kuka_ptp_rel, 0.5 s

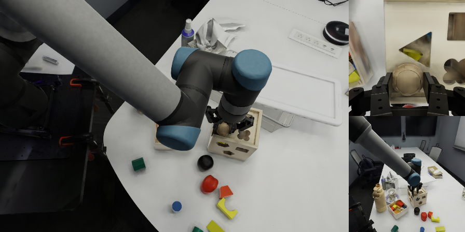R joints -202 -54 102 -138 -90 -91, 616 -104 158, 0 0 -100, 94 -35 0, 36. Camera 446 -373 791, 3 45 -89, 100 -7 0

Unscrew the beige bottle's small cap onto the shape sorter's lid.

PTP_REL {A1 0.02, A2 -0.05, A3 -0.08, A4 0.13, A5 0.00, A6 0.03}
GRIP(6.9)
